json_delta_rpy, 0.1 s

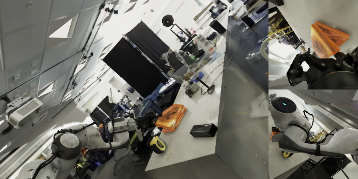R 751 336 82, 62 -49 -61, 6 81 -58, 84. Camera 200 -521 405, 56 83 -6, 53 -41 -74

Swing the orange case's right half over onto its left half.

{"arm": {"position": {"x": 0.4, "y": 3.4, "z": -4.6}, "rotation": {"roll": -0.1, "pitch": -0.1, "yaw": 0.0}, "grip": 0.95}}
